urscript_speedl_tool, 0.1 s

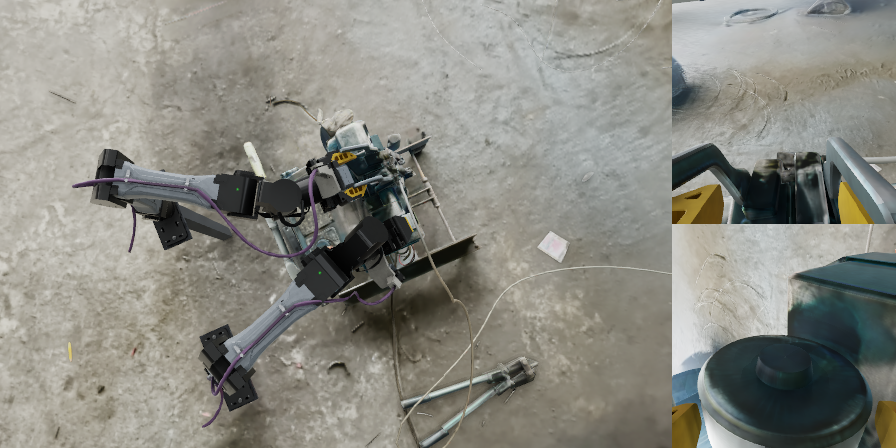R 118 987 91, 61 72 33, -65 69 -31, 76. L 40 880 206, 89 19 41, 40 11 -91, 47. Camera 1962, 0 99 12, 100 0 0

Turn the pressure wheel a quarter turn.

speedl(in_tool([-0.005, 0.001, -0.008, 0.07, 0.01, 0.00]), a=5) # right
rq_move(69) # right
speedl(in_tool([-0.040, -0.001, -0.067, -0.01, -0.10, 0.04]), a=5) # left
rq_move(127) # left
